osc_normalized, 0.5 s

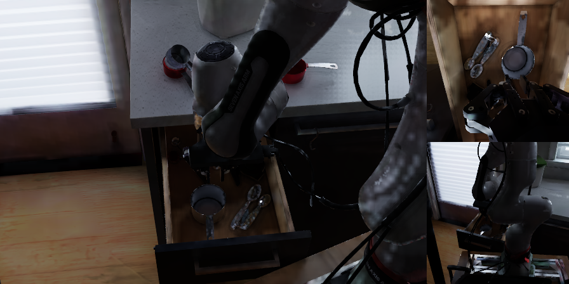R 375 180 -50, 0 0 -100, 30 95 0, 28. Camera -284 467 829, 63 -27 -73, -40 -92 0

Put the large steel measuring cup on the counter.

[-0.042, 0.062, -0.045, 0.001, 0.000, -0.066, 0.38]
